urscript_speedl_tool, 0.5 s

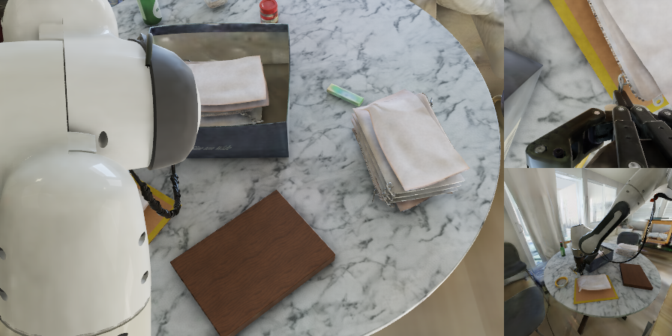R -387 825 609, -1 100 -3, -93 -2 -38, 1. Camera 869, -7 83 55, 100 9 0

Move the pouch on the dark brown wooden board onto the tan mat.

speedl(in_tool([0.000, 0.000, 0.019, -0.01, 0.01, 0.00]), a=5)
rq_move(255)
